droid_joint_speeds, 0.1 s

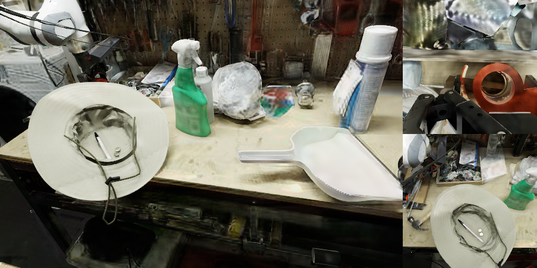R joints 22 41 -21 -87 18 134 -99, 747 61 37, 15 1 -99, -99 -4 -15, 76. Camera -21 -613 430, 77 28 -57, 28 -95 -9

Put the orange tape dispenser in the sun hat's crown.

[0.00, 0.00, 0.00, 0.00, 0.00, 0.00, 0.00, 0.59]
